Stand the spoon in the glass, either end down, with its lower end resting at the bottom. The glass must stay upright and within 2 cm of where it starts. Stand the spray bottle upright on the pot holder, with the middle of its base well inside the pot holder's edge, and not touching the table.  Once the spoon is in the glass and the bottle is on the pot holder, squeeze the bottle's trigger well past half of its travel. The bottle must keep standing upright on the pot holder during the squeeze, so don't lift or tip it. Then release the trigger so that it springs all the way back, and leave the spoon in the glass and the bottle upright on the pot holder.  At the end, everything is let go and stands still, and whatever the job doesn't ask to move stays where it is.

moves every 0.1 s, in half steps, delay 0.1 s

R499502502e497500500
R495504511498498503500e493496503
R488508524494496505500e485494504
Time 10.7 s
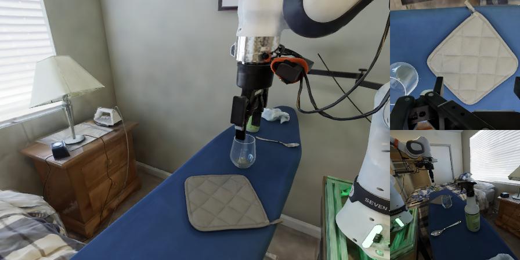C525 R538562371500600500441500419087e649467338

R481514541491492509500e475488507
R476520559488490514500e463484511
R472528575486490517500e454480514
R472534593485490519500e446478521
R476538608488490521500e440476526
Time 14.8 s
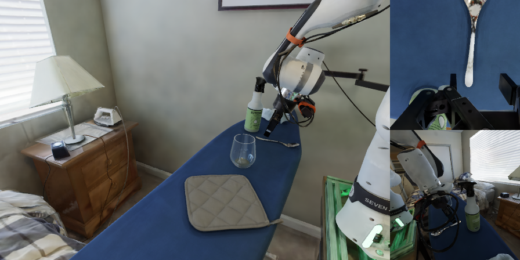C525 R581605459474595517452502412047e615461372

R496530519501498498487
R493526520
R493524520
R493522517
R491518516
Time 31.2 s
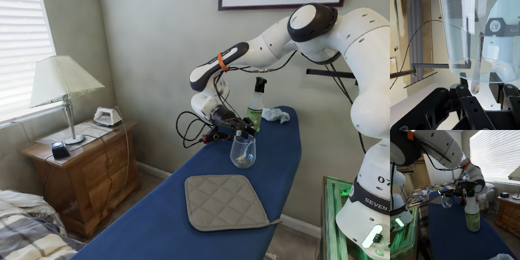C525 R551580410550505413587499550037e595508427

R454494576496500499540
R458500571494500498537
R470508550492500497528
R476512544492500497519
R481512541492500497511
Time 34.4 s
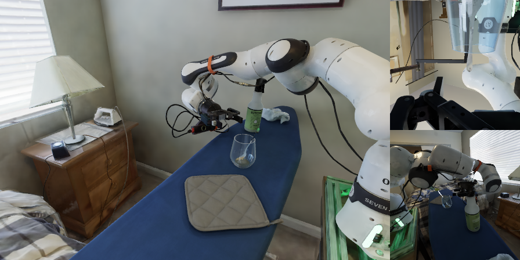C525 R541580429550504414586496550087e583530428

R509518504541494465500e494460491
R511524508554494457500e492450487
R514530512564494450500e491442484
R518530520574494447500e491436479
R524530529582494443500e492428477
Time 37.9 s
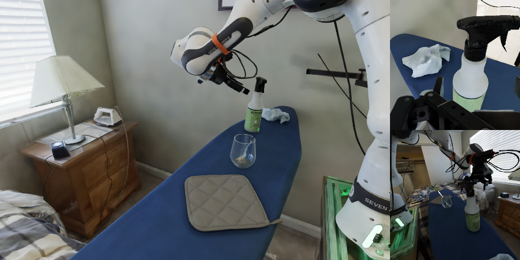C525 R562563483586549512510506401087e583483401

hold
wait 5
R525516503500498500500
R545526505500494500500
R554528503500492500500
R559524502500494500489
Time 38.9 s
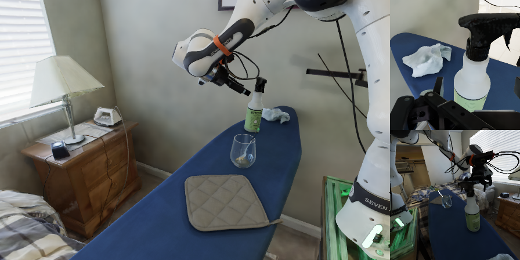C525 R565566484586549513512505401087e584482401

R553518501500496500489
R546512501500498500492
R537510499
R529508501
R524506500
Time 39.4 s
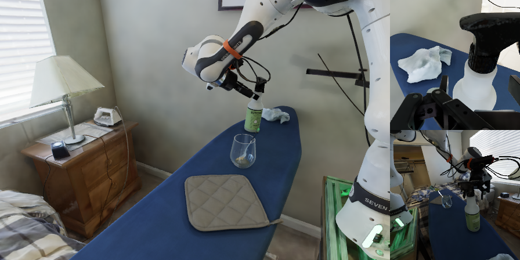C525 R573570484586549514513504401076e588480401

R522504501
R522504501
R520504502
R518504503
R512500501
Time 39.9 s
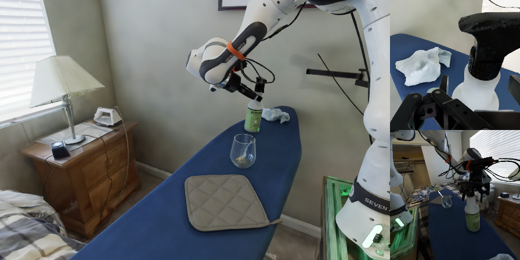C525 R576571485586549514514504401076e589479400

R507498500
R504496501
R503496500
R504496501
R503496500
hold
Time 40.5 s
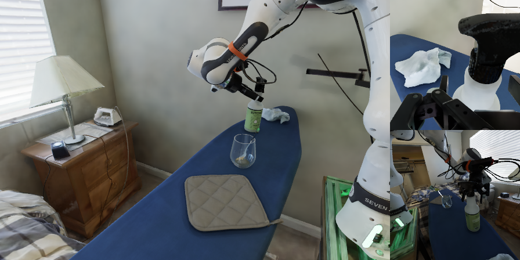C525 R577571485586549514514505401076e590479400

hold
hold
hold
hold
hold
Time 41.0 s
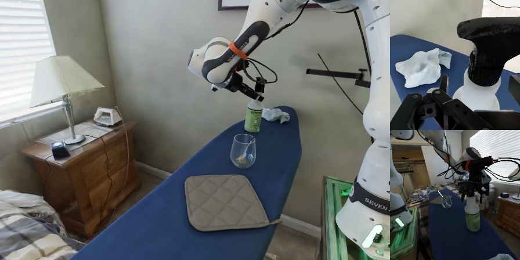C525 R577571485586549515514505401076e590478400

hold
hold
R500500500500500500460
R500500500500500500460
R500500500500500500460
R500500500500500500460
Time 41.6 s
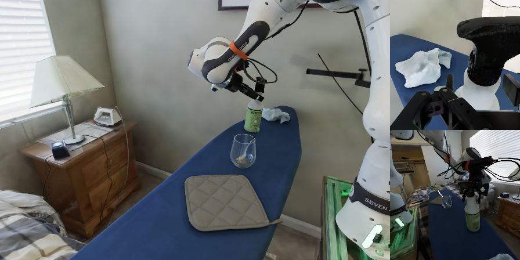C525 R577571485586549515514505401060e590478400

R500500500500500500460
R500500500500500500460
R500500500500500500461
R500500500500500500462
R500500500500500500462
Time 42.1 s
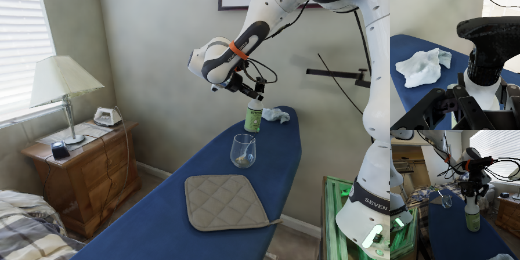C525 R577571485586549515514505401039e590478400

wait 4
R494476501
R489450502
R475442507
R466440513
R464444514
R468452511496502495490
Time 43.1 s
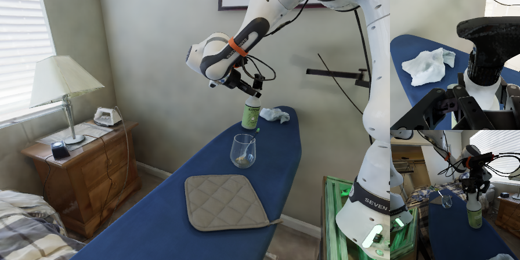C525 R574567486585551517515508401039e590478399

R473460508495504494490
R474468506495504494490
R477472506495504494490
R477474506495504494490
R477474506493504493490
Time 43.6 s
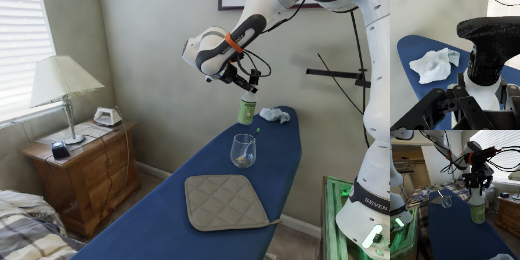C525 R570563488584551518515509402039e589478399

R478474504493504493490
R482478502493504493490
R487480501496504492490
R490482500496504492490
R493482500496504492490
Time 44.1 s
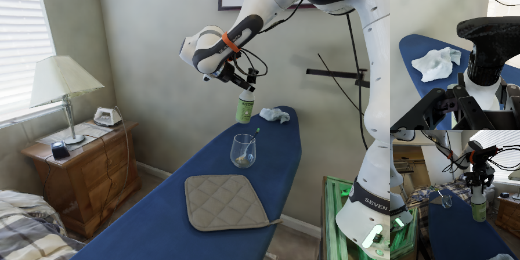C525 R568562489584551517515508402039e588480400

R493482500496504492490
R494480498496504492490
R493482500496504495490
R496486502
R499492504
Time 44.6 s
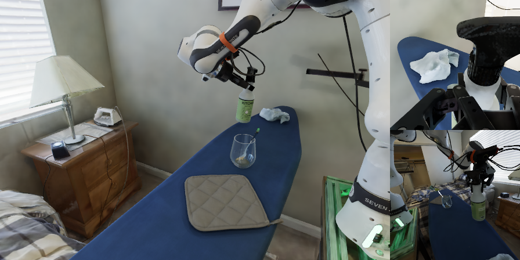C525 R567561488586549516514506401039e587481401

R503496502
hold
hold
hold
hold
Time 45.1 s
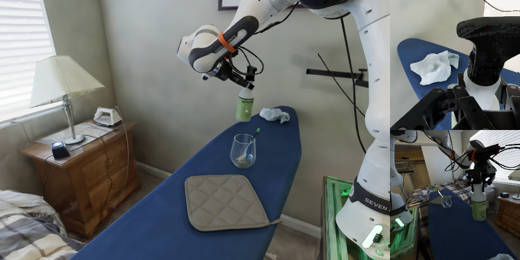C525 R567560489586549515514506401038e585481400

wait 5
R484504481500498500490e496496492
R436510438499490502490e484490474
R372516369499478502490e467482445
R316522285499464502490e454470412
R354512315502470501490e466470423
R356508263503464500490e471462399
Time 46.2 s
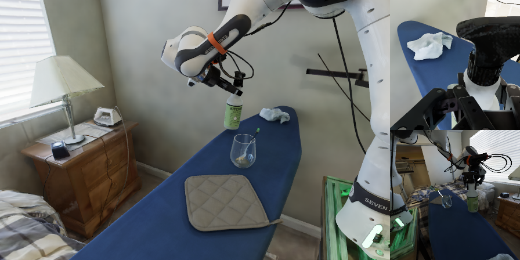C525 R543564466583551525527502404038e580480393

R378506217504458501490e485454382
R425502284504470501490e498460408
R443500240508462499490e505458391
R473500218508458499490e518456383
R496500290507468500490e522464413
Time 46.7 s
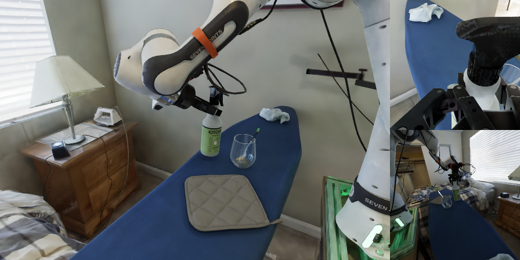C525 R523567423575550542548502412038e574476376

R520496280511464498490e531462407
R542492297513466499490e539464413
R555492317513470499490e542468422
R554490364512476501490e540472440
R539488430508486503490e534478465
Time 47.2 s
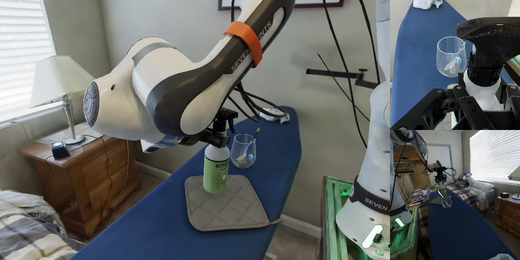C525 R525568375563546563570503428038e576472360

R527488482505496503490
R516490511504504505490
R511494515502506504490
R509496511502504504490
R508496506
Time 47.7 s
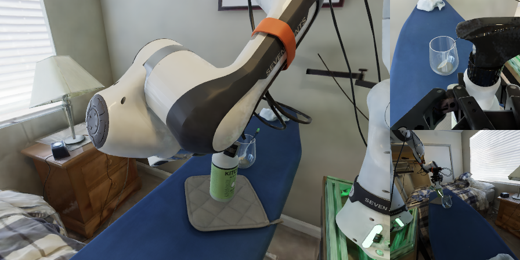C525 R528567373561545565571504430038e578470356

R509496501
R506496499
R504498498
hold
hold
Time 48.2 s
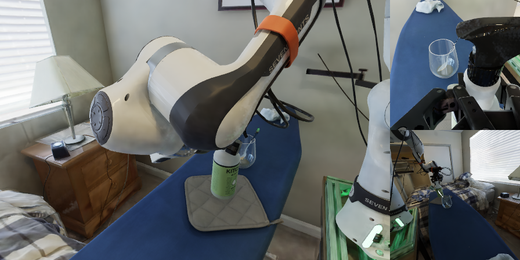C525 R529566373561545565571506430038e579469356

R498506499
R497506500
R496506499
R496504499
R498502499
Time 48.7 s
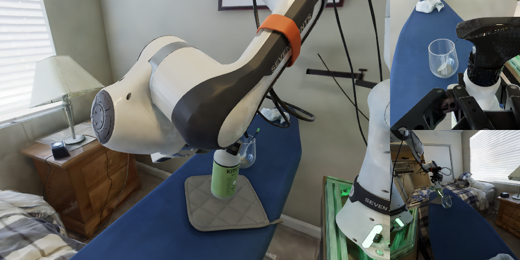C525 R529566373561545565571506430038e580469356

R498502499
hold
R498512499
R497520500
R499526502
R499528502
R498528503
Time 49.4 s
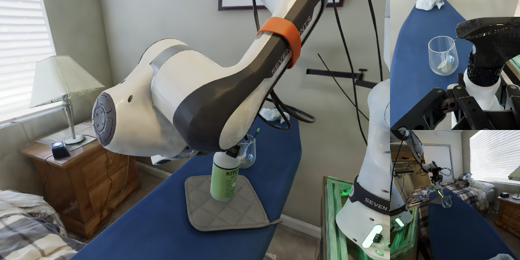C525 R529569373560546565571506430038e579469356

R496526502
R495526504
R495524504
R494518505
R494512505
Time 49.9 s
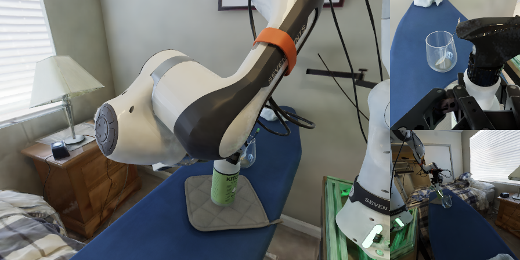C525 R529572373561546564571506429038e578470357

R494508505
R493506507
R493504507
R493504507
R494504505
R492504504
R493504503
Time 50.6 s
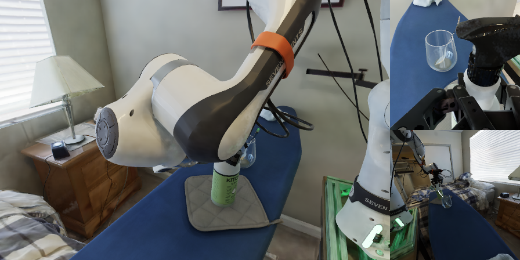C525 R529573373561546564570506429038e577471357

R493502503
R494502501
R494502501
R497502500
hold
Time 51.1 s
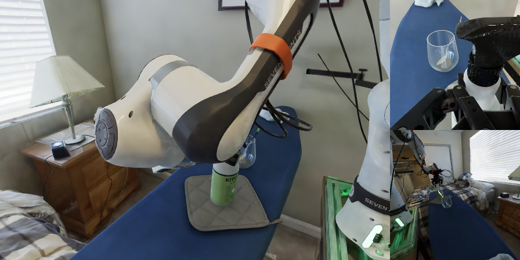C525 R529573373561546565571506430038e576471357

hold
R500502500500500500533
R500502500500500500533
R500502500500500500533
R503502495497502500525
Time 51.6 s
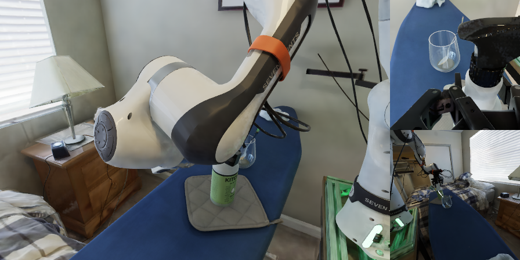C525 R528573374561545565571506430050e576471357

R505500493497502500516
R505498493497502500507
R505496493
R505498493
R505498493
R505498493
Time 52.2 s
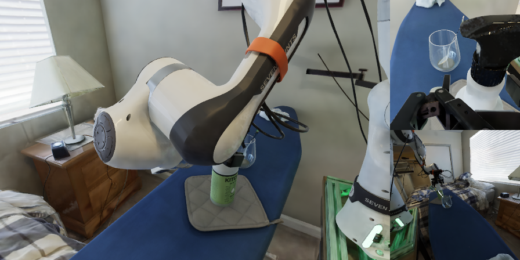C525 R528574374561545565571506429071e575472357

R505498496
R504496498
R503496500
R518488495500498500516
R533482491500498500516
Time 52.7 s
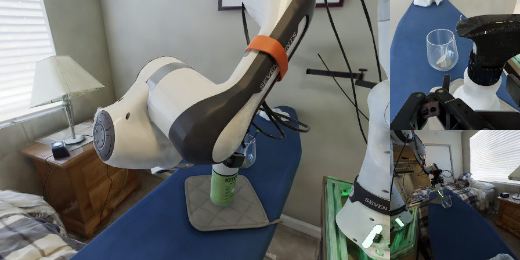C525 R528574373562546564570505429072e576471357

R533484494502498501514
R527456492503498500505
R519432491
R513438495
R511454498
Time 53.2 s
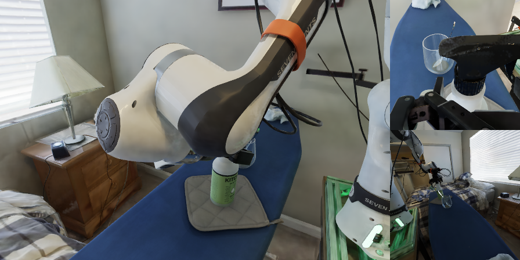C525 R531568370561547564570507429087e580469356

R509472501
R509486504500500493500
R510492507500500493500
R510494507500500493500
R508496506
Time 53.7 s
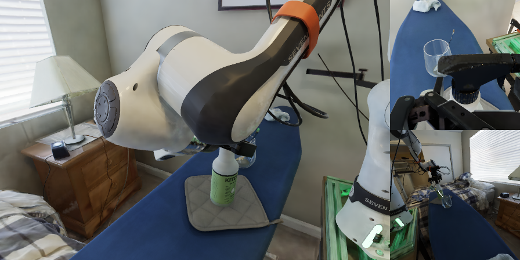C525 R531564370560547564570507429087e583467355

R504498505
R502500504
hold
hold
hold
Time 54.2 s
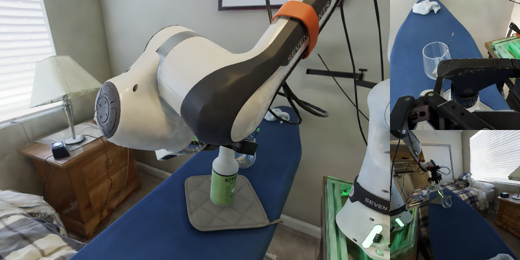C525 R532564370561546564570506429087e583467355

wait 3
R499502502500500500483
R499502502500500500483
R496500502500500500480
R493500503500500500490
R490500503500498500490
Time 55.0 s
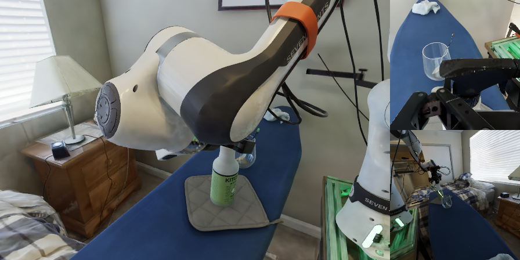C525 R532564371562545564570505429065e583467355

R488500504500498500494
R484500506502498501489
R483498507502498501494
R481498506500498500491
R482500505500500500495
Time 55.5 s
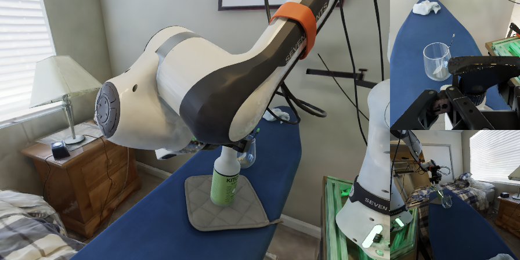C525 R532564371562545564570505429052e583467355

R482500505500500500486
R486500502500500500490
R487500501500498500491
R489500502500498500491
R489500502
R489500502
R490500500
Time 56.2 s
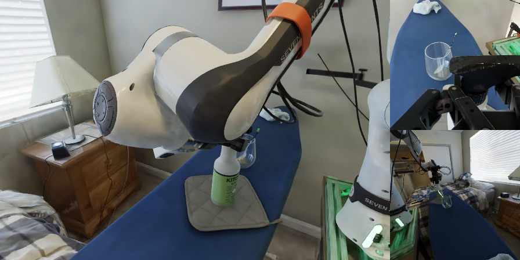C525 R531564372562546564570505429047e582468355

R493500500
R496500499
hold
hold
hold
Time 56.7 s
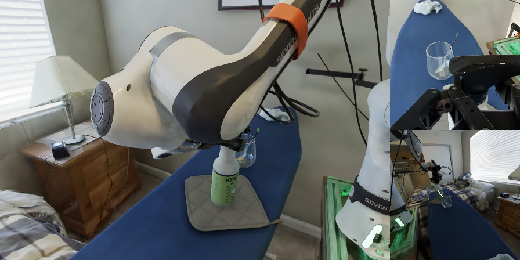C525 R530564372562546564570505429047e582468356

hold
R501500498502500501514
R505500496
R506502495502500501505
R509502494
R513500495
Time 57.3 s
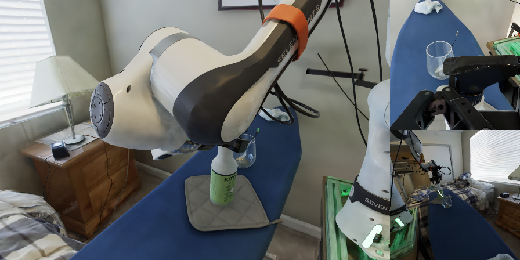C525 R530564372561545565571505430056e581468356

R517502493502502501506
R517502493502502501512
R519502494502502501510
R518502495500502503516
R518502495500502503512
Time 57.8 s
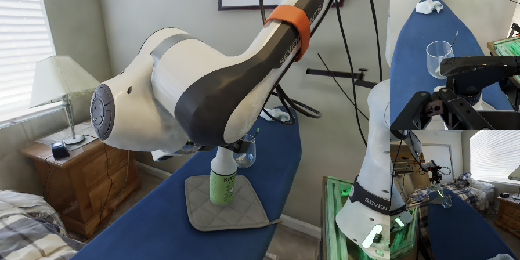C525 R530564371561545565571505430067e581468355

R504492483500502503521
R492482470500502503512
R482474460500502503511
R475470456
R477472457
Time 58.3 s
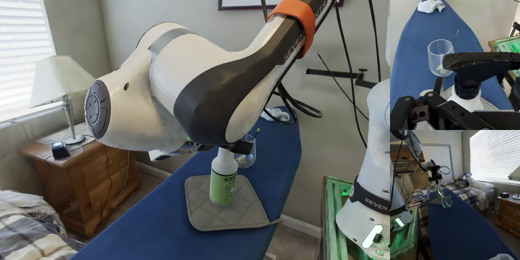C525 R528562368559546566572506431087e581468355

R480480462501508498500
R486486468500508497500
R490490473500508497500
R491492474500508497500
R493490475501508498500
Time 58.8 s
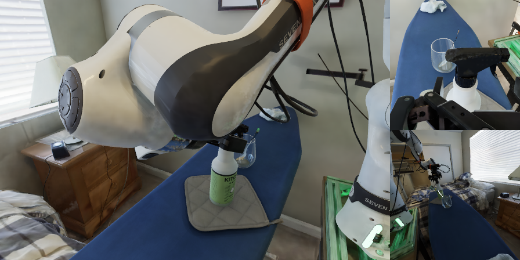C525 R523558364559546566573506432087e578470354

R493490475501508498500
R494490477501506498500
R498492479501506498500
R501494484501506498500
R504496488501506498500
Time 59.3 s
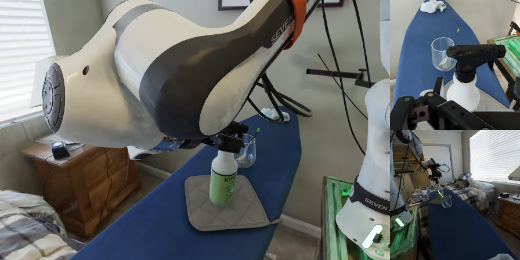C525 R522557362559546566572506431087e576471353

R505496489501506498500
R507498490501506498500
R507496490501506498500
R507498490
R505500493
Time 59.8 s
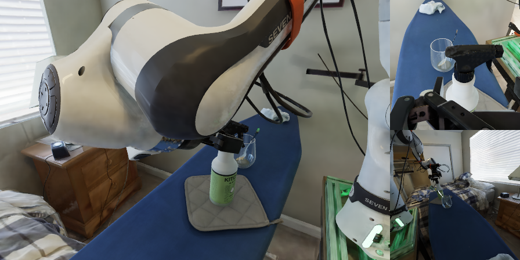C525 R522557361560545566571506430087e576472353

R502500497
hold
hold
hold
hold
